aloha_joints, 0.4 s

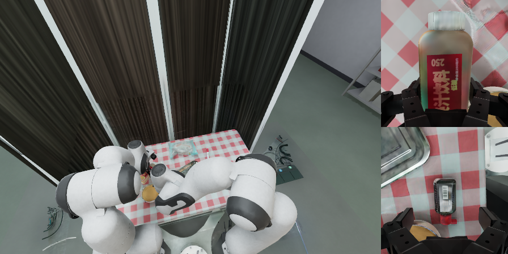R joints 19 3 38 -145 -3 148 101, 251 139 122, 0 1 -100, -100 -5 0, 85. L joints 9 2 -5 -151 1 154 -6, 429 278 95, 1 0 -100, -59 -80 -1, 54. Camera -117 9 1115, 68 -4 -73, -7 -100 -1
[0.148, 0.040, -0.079, -2.641, 0.016, 2.690, -0.097, 0.63, 0.332, 0.056, 0.658, -2.528, -0.052, 2.579, 1.765, 1.00]

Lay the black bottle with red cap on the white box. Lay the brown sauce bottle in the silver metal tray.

[0.148, 0.040, -0.079, -2.641, 0.016, 2.690, -0.097, 0.16, 0.342, 0.107, 0.652, -2.490, -0.110, 2.573, 1.837, 1.00]
